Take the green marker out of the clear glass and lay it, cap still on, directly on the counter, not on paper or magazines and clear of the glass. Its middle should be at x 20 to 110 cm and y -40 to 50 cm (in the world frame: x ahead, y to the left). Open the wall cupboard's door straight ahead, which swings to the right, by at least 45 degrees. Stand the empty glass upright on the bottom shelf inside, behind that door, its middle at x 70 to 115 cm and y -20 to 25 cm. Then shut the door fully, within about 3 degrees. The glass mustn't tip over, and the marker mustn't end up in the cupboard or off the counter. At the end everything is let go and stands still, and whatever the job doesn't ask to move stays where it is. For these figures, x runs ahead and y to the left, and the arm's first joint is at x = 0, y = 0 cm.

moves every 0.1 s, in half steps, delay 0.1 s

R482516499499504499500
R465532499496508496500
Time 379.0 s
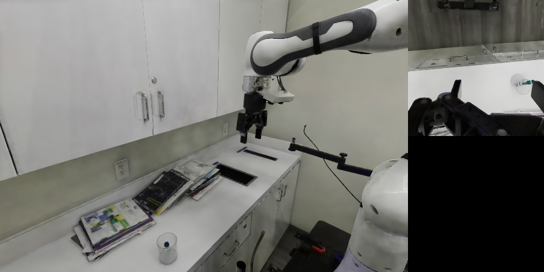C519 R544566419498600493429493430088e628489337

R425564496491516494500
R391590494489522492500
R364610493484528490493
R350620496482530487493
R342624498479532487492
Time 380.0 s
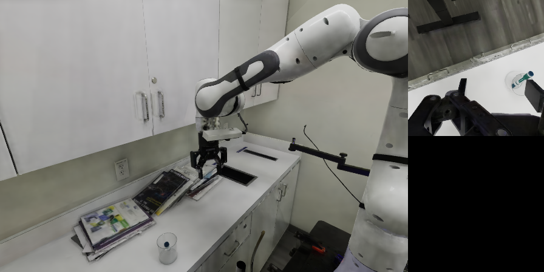C519 R506602415506597477411495454075e593491366

R336620498480534489494
R335622500480534489500
R343630494482532487500
R351638488482530487500
R381646473483526489500
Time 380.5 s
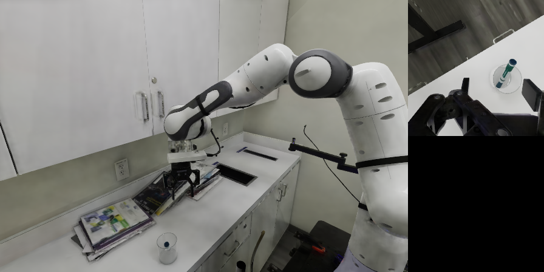C519 R480624414507594466404497471069e570507382

R408650463486522492500
R439624462490514493500
R460596466494510497500
R473550479497508500500
R482516490499508501500
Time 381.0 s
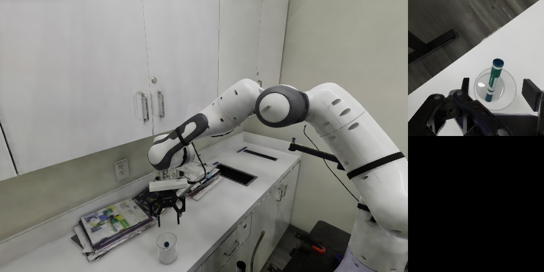C519 R468650408509591460402501479069e555525389

R486496497499506501500
R487490499499506501500
R489492497
R493494496
R496496496
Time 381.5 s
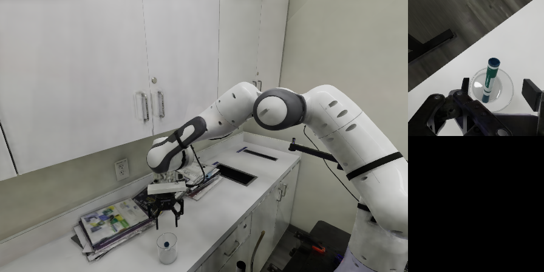C519 R467651407508591460402500481069e554527389

R499498496
hold
hold
hold
hold
R501514493500500500488
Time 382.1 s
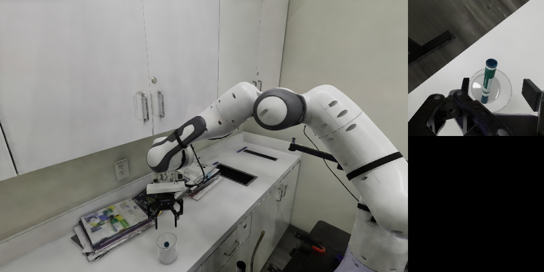C519 R466651407507591459402500483069e554527389

R501528484500502500488
R503550477500504500480
R503568472500506500489
R504572470500504500487
R504570473501504501495
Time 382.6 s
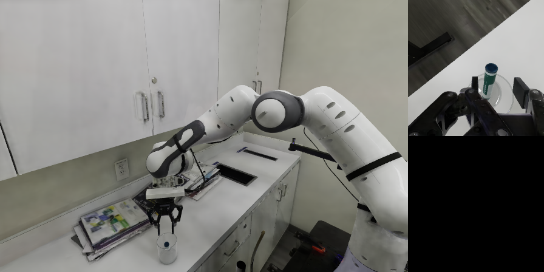C519 R466656404507591458401500484048e553529389

R504558479
R504546482
R504530490
R503516494
R503508497501500501460
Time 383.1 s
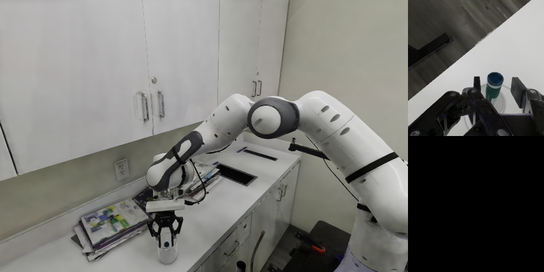C519 R466665400506591458401500485044e550533389

R503504500501500501460
R503504500501500501460
R503504500501500501468
R504502499500500500477
R504502499500500500481
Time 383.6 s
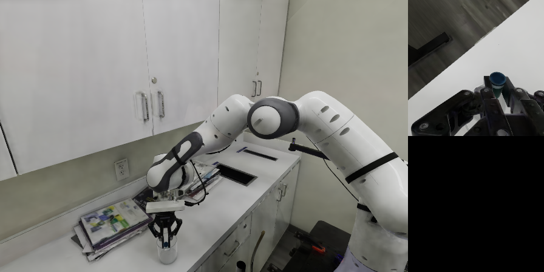C519 R466666400506591459401500486019e550533389

R504502499500500500481
R504502499500500500481
R504502499
R504502499
R504500499
R504500499
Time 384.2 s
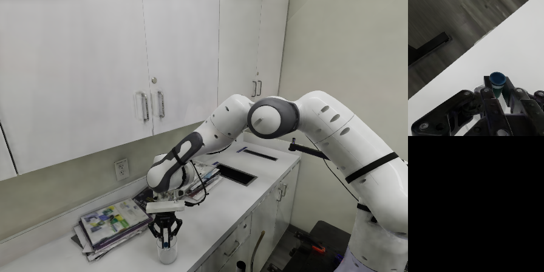C519 R466666400506591459401500486019e550533388

R506480494
R506458489
R506414480
R504370473
R508330469
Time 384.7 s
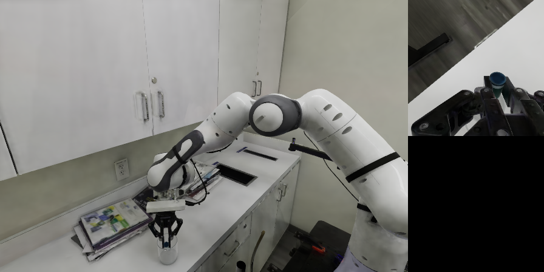C519 R467662399505591459401499486019e552530387

R515306465501498499490
R527352501518490504490
R537406536534480511490
R546480573547474515490
R546534599554468519490
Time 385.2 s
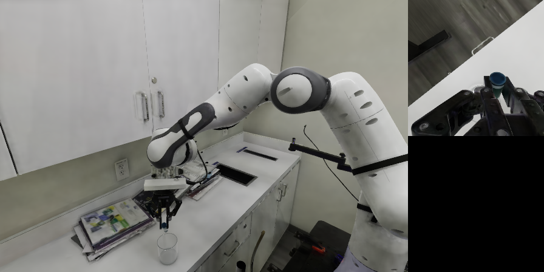C519 R467638398503594466402496482019e560514381

R545562611555462521490
R540572616555460521490
R535576619557460522490
R526578619557460522490
R524592619555460521490
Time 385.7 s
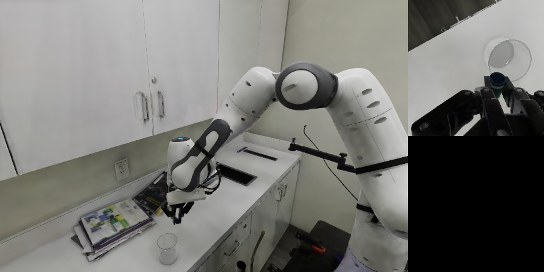C519 R476651418492600500408492462019e561512379

R519606620555460518490
R514614614551462517490
R508616609547464515490
R495598588540468511490
R486578571531472508490
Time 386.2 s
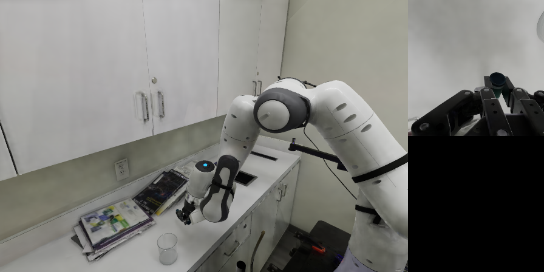C519 R484670438477593527417495445019e552523380

R472546548523478503490
R462522533514482500490
R461504523510486499490
R462496519507488499490
R468494516507488499490
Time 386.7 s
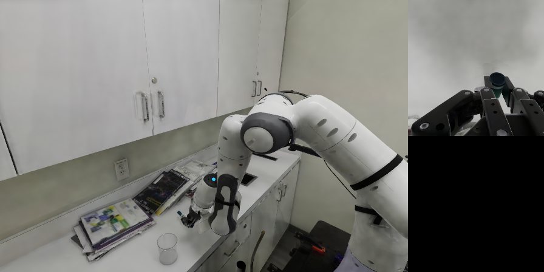C519 R486679443472590533420497440019e545534380

R472496514506490497490
R477500511506492497490
R486506509503494497490
R494508503
R500508500
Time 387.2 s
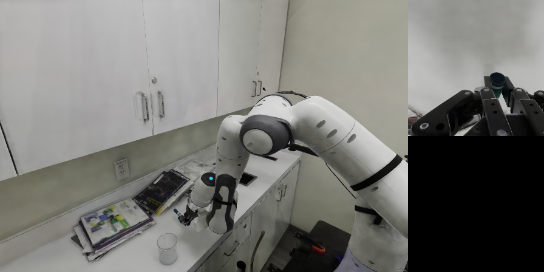C519 R482677445470589535423499436019e545535380

R503502500
R503500500
R503496500
R503496500
R503496500
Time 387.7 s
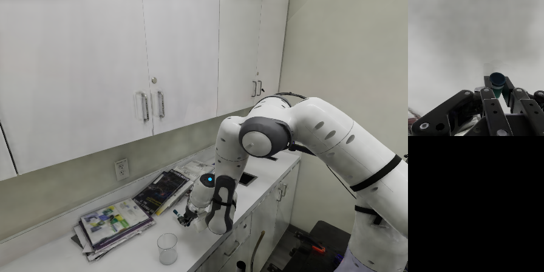C519 R482678445471589535423500436019e544536380

R503496500
R501496499
R501496499
R501496499
R501496499
R501512499
R501528499
R501544499
R500560497
R496560499
R490556501
R486540503
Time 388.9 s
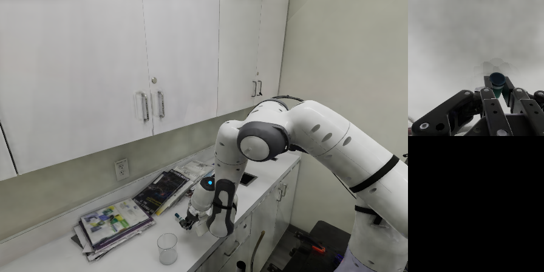C519 R484684445473590534424501436019e543539381

R484526504501502507490
R486516503501502507490
R486512503501504507490
R487510502501504507520
R489512500501504507520
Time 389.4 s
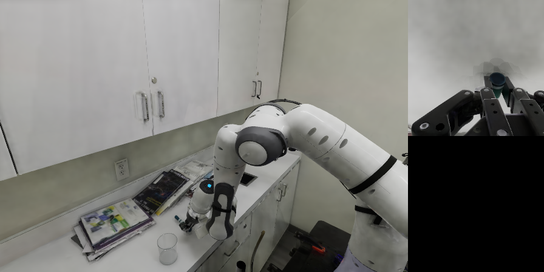C519 R483687445473590534424502435019e542542381

R490512499500502506520
R493512499500502503513
R496506499500502503505
hold
hold
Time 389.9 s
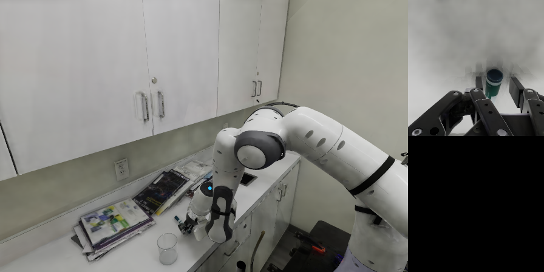C519 R482688445471589535423500436039e542544381

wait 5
R504476496
R507452493
R511406489
R520364483
R527328479
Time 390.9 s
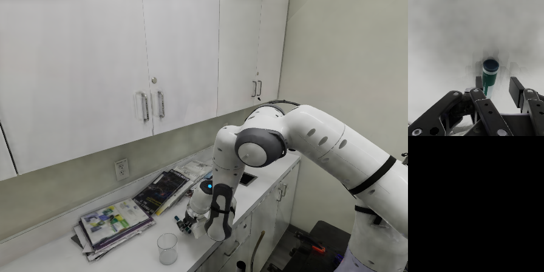C519 R480683446469588535423498437039e543540380

R534308477497496494500
R534302480496492493500
R532302484497490494500
R528304494496486496500
R523310503496484499500
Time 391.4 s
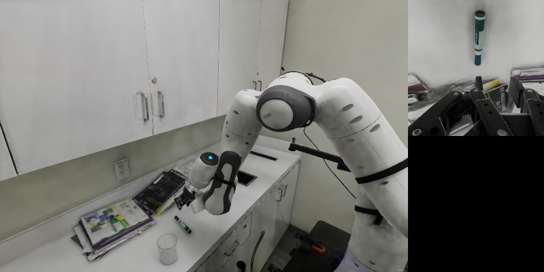C519 R478651446467587536422496437039e556517376

R517312508497482500500
R516312515501482501500
R514314514504482501500
R513318510506482503500
R511320506507484504505
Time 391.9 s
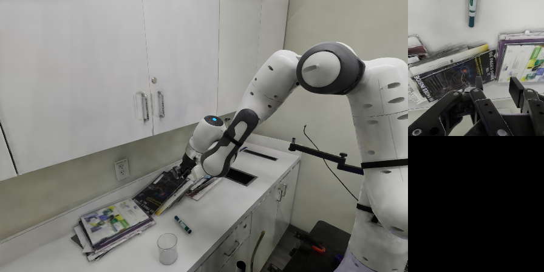C519 R476617450460585533427492432039e577500376

R511322503510484504505
R510322501511486506507
R508320500514486506500
R508320500516486507507
R508320500518486507500
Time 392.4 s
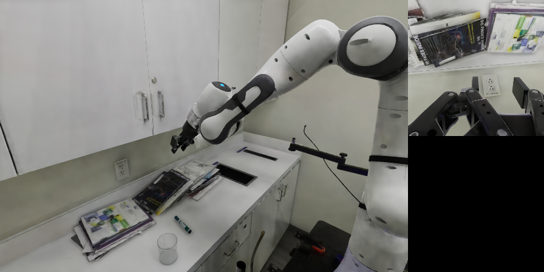C519 R474583451451580536432491427048e592491368

R510320499520488508509
R511322497523488508506
R511334494521490507509
R513348493521490507505
R513376493520490506507
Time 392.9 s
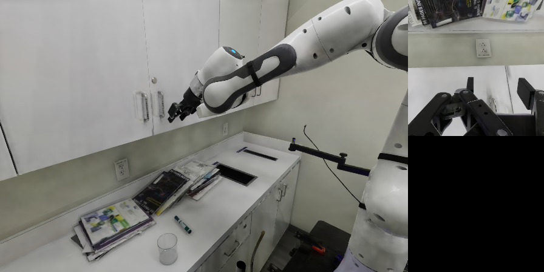C519 R472550450442570542437494423060e602487359

R513398496517492503500
R513440498511494500500
R510470501507496496500
R509490503504496496500
R507498504503496494500
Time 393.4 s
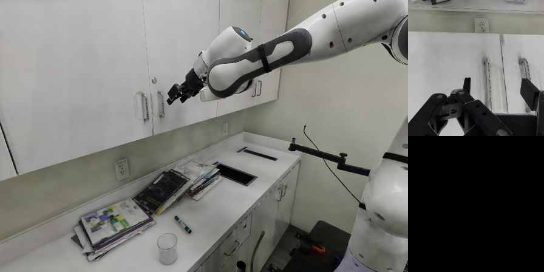C519 R473534449438563546439497421066e607486354

R509498506503496494500
R509498506503496494500
R507498504503498494500
R506496506
R504496504
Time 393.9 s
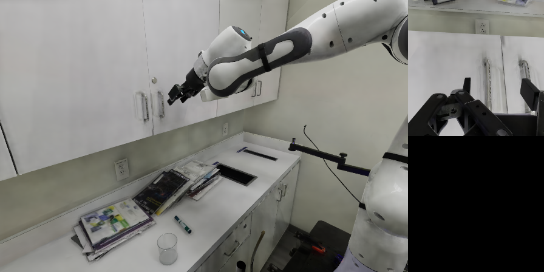C519 R473535449438564545440499420066e607486354

R501498501
R501498499
hold
hold
hold
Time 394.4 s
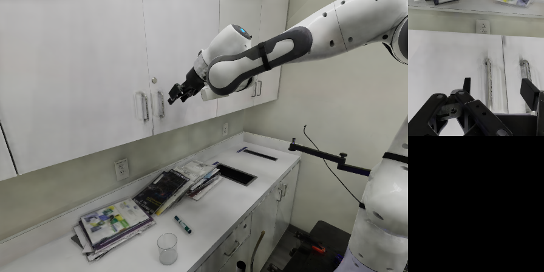C519 R474534449439564546440500420066e607486354

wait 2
R487510510500500500493
R472516520500500500493
R451526533500500500484
R430534546499500501490
R421536552500502503487
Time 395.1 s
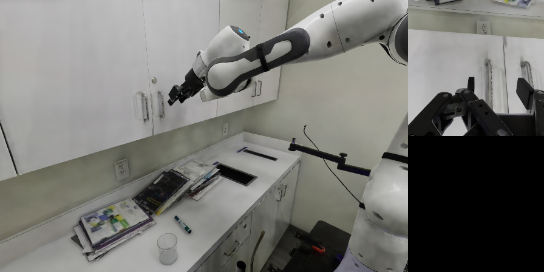C519 R472535451439565545441501419053e605487355

R416534554
R421526552500502506500
R427518546499502507500
R435512540499502507500
R442508536499502507500
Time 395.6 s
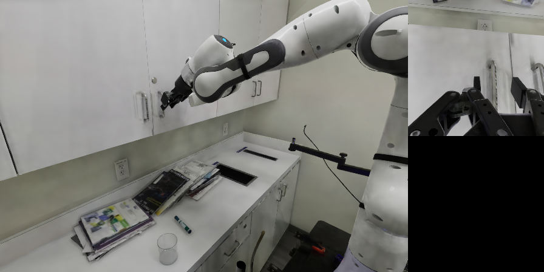C519 R463541458440566545441502419044e596489364

R455506526500502506500
R466504517
R475504512500502506460
R479502507500502506460
R482504504499502504460
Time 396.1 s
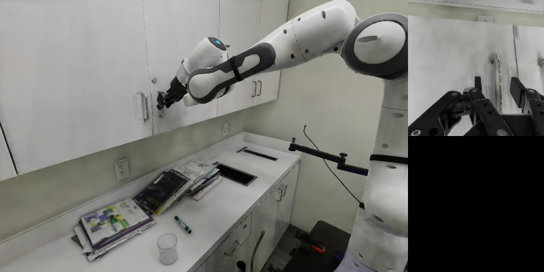C519 R459541461440565546441502419037e592491367

R483504506499502504467
R484504504499502504476
R487504504499500504485
R496502507500500503491
R496502507500500503491
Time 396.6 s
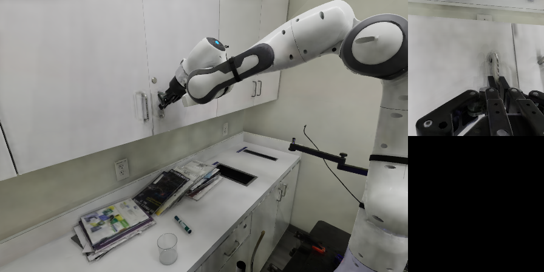C519 R458541461439565546440501420009e592491367

R496502507500500503491
R496502507
R496502507
R496502507
R496502507
R513502496
R531502483500498503491
R562502463500494503491
R593502446500492503491
R635502425500488500491
R666502414500486500491
R692502414500484497491
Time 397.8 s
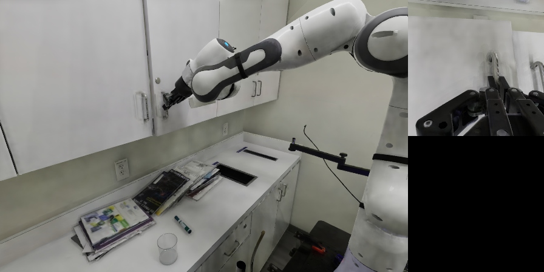C519 R464541456436564543444499417009e598489362

R707502418501484499491
R716502429501482499491
R720502442500482500491
R722502457499480501491
R720502470500478503491
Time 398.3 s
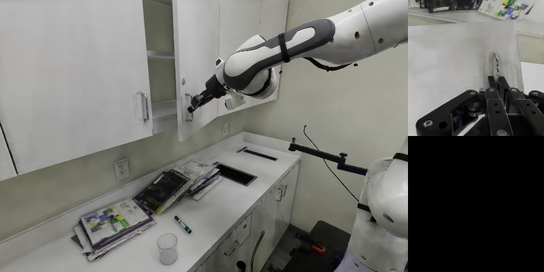C519 R492541444433565535454501411009e621487347

R718502487500478506491
R714502500500478506491
R707502515501478507491
R700502528503478508491
R693502541504478507491
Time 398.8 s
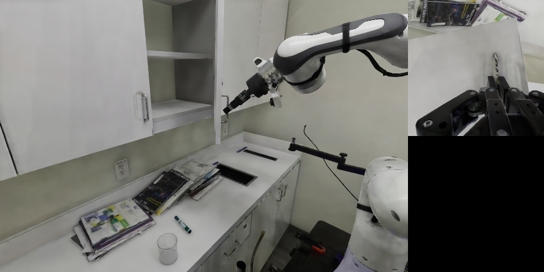C519 R525541440429567523468499405009e648495337

R688502551506478506491
R677502562507478504491
R665502569506478503491
R629502563504480501491
R595504554504482501491
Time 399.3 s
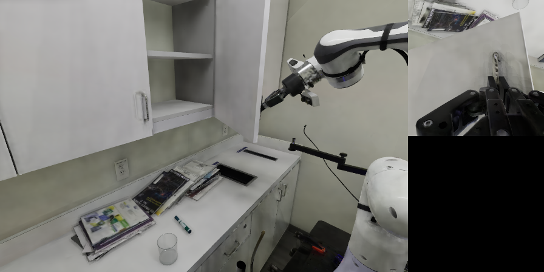C519 R558541448425565513482498402009e661504333

R550504535503486500491
R517504517503490500491
R496504507500492500524
R489504503500492500524
R489504503501492501524
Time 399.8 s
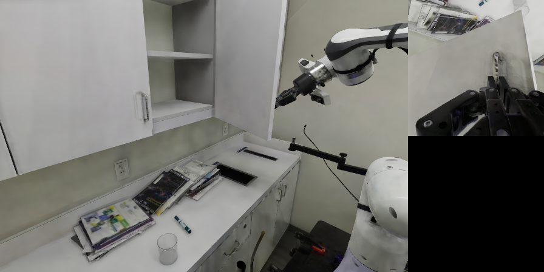C519 R569541453424564511485499401013e662504335

R489504500501492501515
R491502497501492501507
R496500496500494503500
R497498494
R500498494
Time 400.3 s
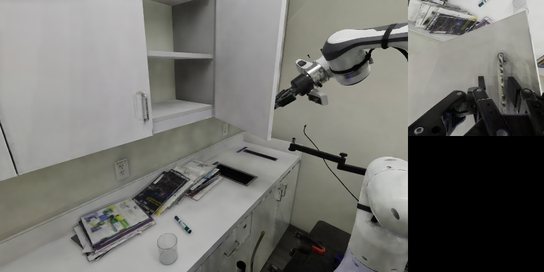C519 R567542454425565509488500401033e662503337

R500498494
R500496494
R499496496
R500496497
R500496497
R500496497
R500496497
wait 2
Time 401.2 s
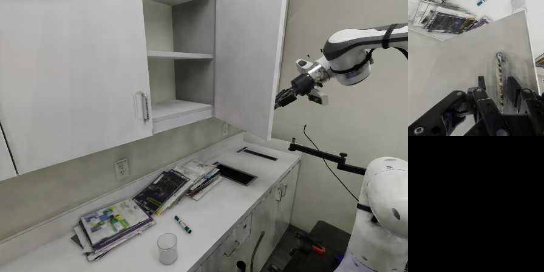C519 R567541453424564509489500401033e662504337

hold
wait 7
R523504497
R545504494
R579496465500504500500
R606488438
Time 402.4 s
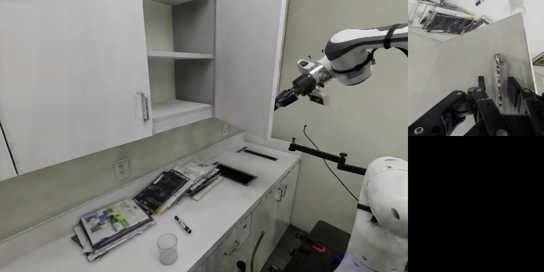C519 R569541453423564508489498401033e663505334

R583484390504508496500
R548484351507508493500
R480514340506502483500
R432544346504496473500
R399574366503490466500
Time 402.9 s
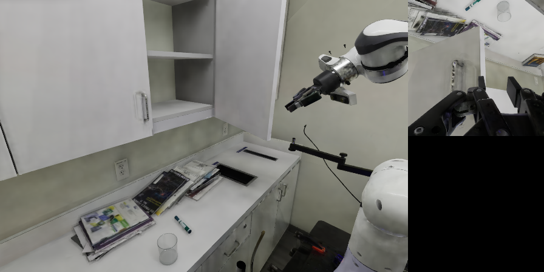C519 R578538433425565508489499401033e664514316

R386588385503486460500
R382592398501484459500
R379588406504484459500
R375590419504484462500
R372594430505484463500
